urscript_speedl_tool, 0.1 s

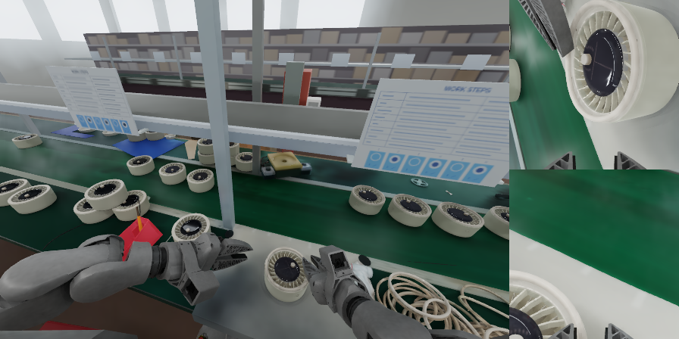R 175 558 338, -10 62 78, 98 -9 20, 19. L -26 496 326, 68 57 46, -47 82 -32, 25. Base. Camera 643, 0 54 84, 100 0 0

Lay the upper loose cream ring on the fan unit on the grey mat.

speedl(in_tool([0.010, 0.013, 0.001, 0.00, 0.00, 0.00]), a=5) # right
rq_move(209) # right
speedl(in_tool([0.000, 0.000, 0.000, 0.00, 0.00, 0.00]), a=5) # left
rq_move(200) # left
set_base([0.000, 0.000, 0.00])
